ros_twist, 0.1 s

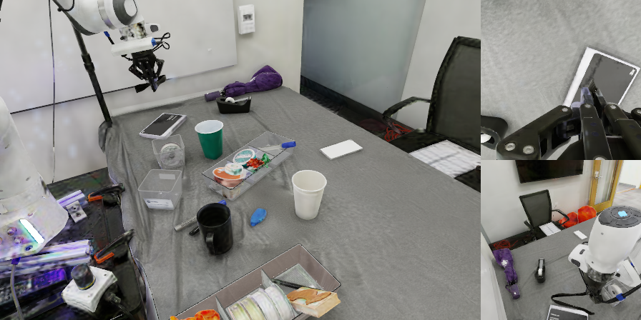R 421 395 223, 12 -6 -99, -88 46 -13, 7. Camera 244 -727 617, 34 75 -57, 89 -45 -6

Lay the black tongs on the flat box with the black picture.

twist: {linear: {x: -0.007, y: 0.020, z: -0.265}, angular: {x: 0.04, y: 0.02, z: -0.02}}
gripper: {position: 0.000}
